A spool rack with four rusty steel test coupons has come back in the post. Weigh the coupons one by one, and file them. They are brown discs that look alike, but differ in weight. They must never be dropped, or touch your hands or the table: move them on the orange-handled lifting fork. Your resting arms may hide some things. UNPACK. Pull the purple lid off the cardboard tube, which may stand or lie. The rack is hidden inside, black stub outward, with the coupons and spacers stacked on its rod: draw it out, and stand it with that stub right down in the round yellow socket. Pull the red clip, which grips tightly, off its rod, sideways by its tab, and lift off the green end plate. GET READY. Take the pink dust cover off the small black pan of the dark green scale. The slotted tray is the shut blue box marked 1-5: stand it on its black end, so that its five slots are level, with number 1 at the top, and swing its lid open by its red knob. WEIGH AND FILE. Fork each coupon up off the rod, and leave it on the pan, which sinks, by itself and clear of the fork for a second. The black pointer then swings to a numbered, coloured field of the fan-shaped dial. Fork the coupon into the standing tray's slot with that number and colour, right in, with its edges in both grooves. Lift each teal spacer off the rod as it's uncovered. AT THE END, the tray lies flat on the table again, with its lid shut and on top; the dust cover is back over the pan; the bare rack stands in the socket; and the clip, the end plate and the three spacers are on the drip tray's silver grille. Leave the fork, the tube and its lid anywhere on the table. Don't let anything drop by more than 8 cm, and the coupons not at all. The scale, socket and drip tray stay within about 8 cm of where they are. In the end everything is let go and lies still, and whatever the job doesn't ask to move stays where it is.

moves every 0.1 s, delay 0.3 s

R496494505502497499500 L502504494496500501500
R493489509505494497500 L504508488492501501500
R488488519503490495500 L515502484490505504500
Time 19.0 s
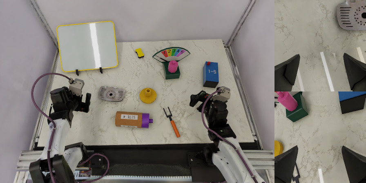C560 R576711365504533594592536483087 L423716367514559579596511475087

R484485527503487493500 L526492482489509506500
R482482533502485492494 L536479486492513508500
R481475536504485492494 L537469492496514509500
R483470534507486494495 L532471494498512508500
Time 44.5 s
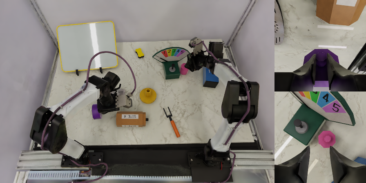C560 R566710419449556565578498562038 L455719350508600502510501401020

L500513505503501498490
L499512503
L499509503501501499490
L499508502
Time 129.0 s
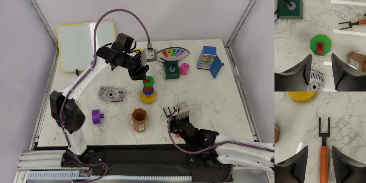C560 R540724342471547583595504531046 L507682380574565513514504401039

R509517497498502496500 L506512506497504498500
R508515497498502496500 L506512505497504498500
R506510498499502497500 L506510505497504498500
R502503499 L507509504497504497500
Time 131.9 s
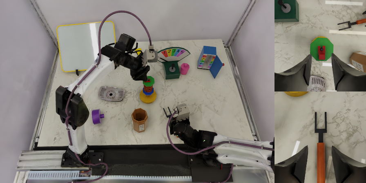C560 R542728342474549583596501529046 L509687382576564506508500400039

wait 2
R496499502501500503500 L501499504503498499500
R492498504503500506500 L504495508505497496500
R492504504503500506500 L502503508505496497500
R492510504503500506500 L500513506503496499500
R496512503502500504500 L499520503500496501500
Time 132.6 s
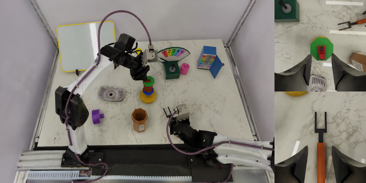C560 R542728342474549583596501529046 L509686382577564508509502400039

R497510502501500502500 L499521503499497501500
R498505502 L500517502
R497502502501500502500 L500513501
R499504501 L500510500499499500500
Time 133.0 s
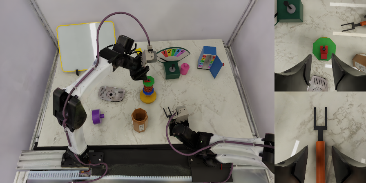C560 R542735341476551583596499529046 L508688383577563511512504401039

R500505501500500500500 L500509500
R499502501 L501510498498500501500
R498499501 L501513496497501501500
L500514496497502501500
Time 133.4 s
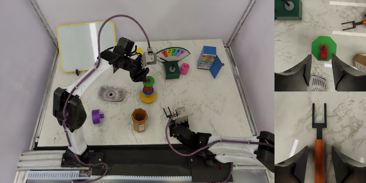C560 R543737341476551582596499529046 L508690383576564511512504401039

L500513496497502501500
L501513495497502501500
L501513496496502501500
L501513496496502501500
L501513496496502501500
L501513496497501501500
L501512497497501501500
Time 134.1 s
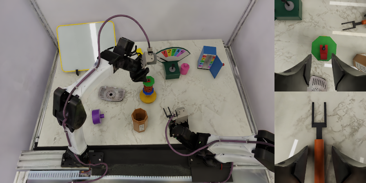C560 R543737341476551583596499529046 L508690383576564511512503401039

L501511497
L502505499
L503504500
L502504500
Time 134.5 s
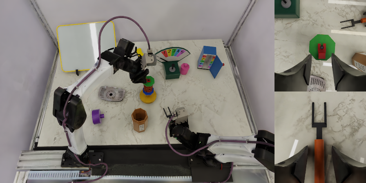C560 R542737341476551583596499529046 L508692382575565510511502401039

L501503501
hold
hold
L501498501
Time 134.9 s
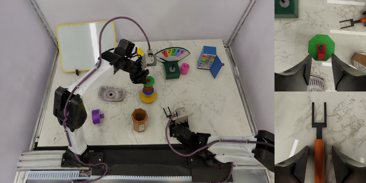C560 R542737341476551583596499529046 L508693381575565508511500401039

L501499501
hold
hold
hold
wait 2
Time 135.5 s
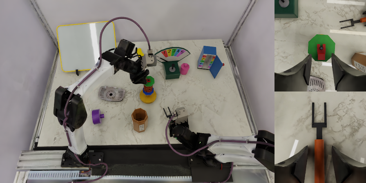C560 R542737341475551583596499529046 L508693382576565509511501401039

R500500501500500500460 L500500500500500500462
R500500501500500500460 L500499500500500500462
R500500500500500500467 L500499500500500500475
R500500500500500500484 L500499500500500500488
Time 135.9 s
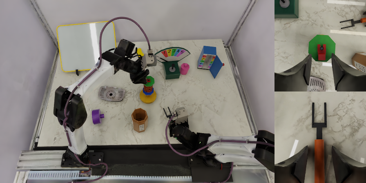C560 R542737341475551583596499529040 L508693382576565509511501401032

R500500500500500500483 L500499500500500500488
R501500501500501500483 L500499500500500500488
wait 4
R509505496498500494490 L498500497499501499490
R517509492495500489490 L496500494499503499490
R514495494496500491490 L493501494499503499490
R511483496497500492490 L489501494
R506477497498500494490 L488501494
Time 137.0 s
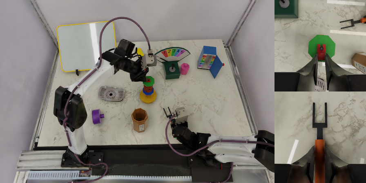C560 R543737341475551582596499529018 L508693382576564508510501401013

R499474500499500499490 L486500493
R497478501500500500490 L485500493
R497481502500500501490 L484500493498499502490
R495481502501500502490 L485501493498499502490
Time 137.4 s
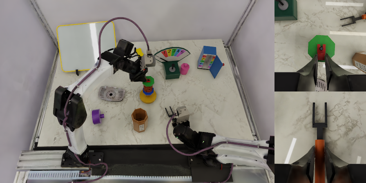C560 R544732340476552582596497529018 L508693382578563506507501400013

R493481503501500503490 L485501493498498502490
R493482503501500503490 L485501493498498503490
R495486502 L482500493497497503490
R496488502 L480500493497497504490
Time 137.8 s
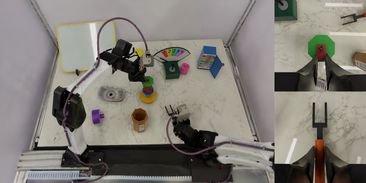C560 R544728341476552582596497529018 L507693381578562506506501400013

R496490501 L478500493497496504490
R496490501 L479500495498496504490
R496490501 L482499497499495504490
R496490502 L486499497499496504490
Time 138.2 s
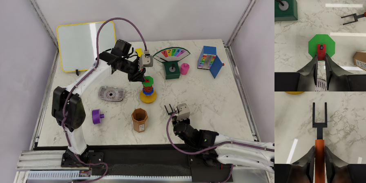C560 R543727341476551582596498529018 L506693382579561506506501400013

R496491502 L488499496500497504490
R497494501 L488499496500497504490
L488499496500497504490
L488499496500497504490
